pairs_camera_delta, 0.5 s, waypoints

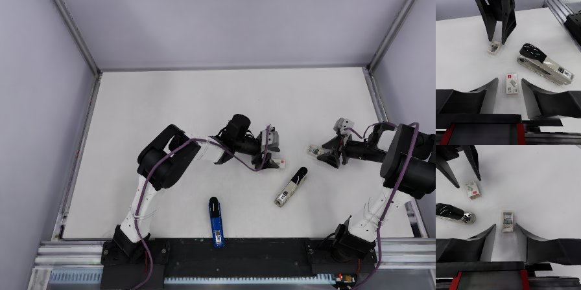R 365 22 1044, -79 -15 60, 49 -74 46, 51. L 201 42 1023, 96 21 18, -10 88 -47, 58. Camera 963, -3 -49 -87

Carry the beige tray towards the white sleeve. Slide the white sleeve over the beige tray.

R: position x=+4 y=+4 z=+12 rotation rx=+1.5 ry=+1.2 rz=-1.0 grip=+1 | L: position x=-2 y=+19 z=+24 rotation rx=-1.4 ry=-1.6 rz=+0.4 grip=+1
